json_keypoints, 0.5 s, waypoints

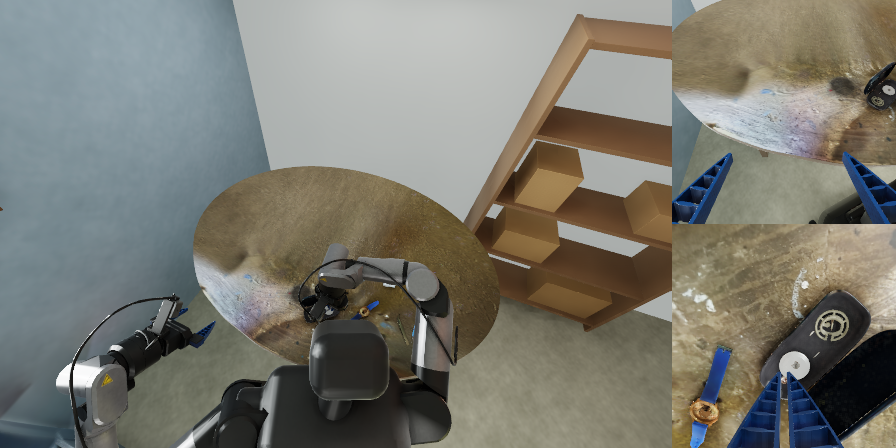R 340 6 46, -6 4 -100, 52 85 0, 5. L 242 405 213, 73 -33 -60, -40 -92 2, 101. Camera -84 -2 1039, 64 -1 -77, -2 -100 0
{"right": {"points": [347.7, 2.1, 166.2, 333.5, -4.5, 46.5, 346.8, 17.1, 46.4]}, "left": {"points": [154.9, 444.7, 284.3, 218.2, 349.4, 213.9, 266.8, 460.2, 211.4]}}

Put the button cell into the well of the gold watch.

{"right": {"points": [351.6, -108.4, 159.1, 337.1, -111.7, 39.4, 352.6, -94.3, 39.3]}}
